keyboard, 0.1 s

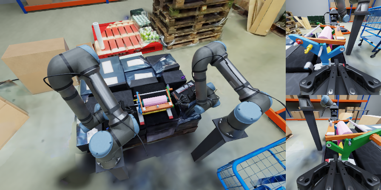R 284 1014 675, -84 51 -19, -22 -1 97, 0. L -75 1014 594, 84 50 19, 22 1 -98, 0. Camera 1146, -1 79 61, 100 1 0

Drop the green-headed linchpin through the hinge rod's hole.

R> a1 r5 z25 L> a1 r4
